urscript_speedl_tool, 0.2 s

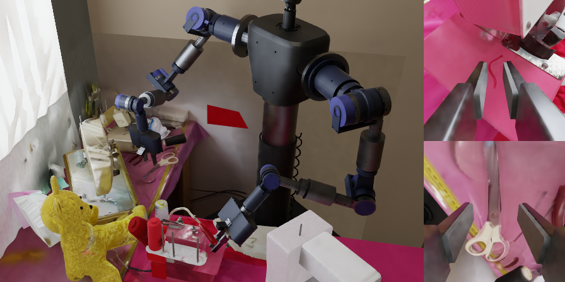R -275 1294 1740, 8 99 12, -83 0 56, 43. L 7 1253 1183, -62 74 -25, -37 0 93, 15. Camera 1359, 0 56 83, 100 0 0

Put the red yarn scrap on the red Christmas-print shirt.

speedl(in_tool([0.000, 0.000, 0.000, 0.00, 0.00, 0.00]), a=5) # right
rq_move(136) # right
speedl(in_tool([-0.004, -0.001, 0.006, 0.00, 0.00, 0.00]), a=5) # left
rq_move(215) # left
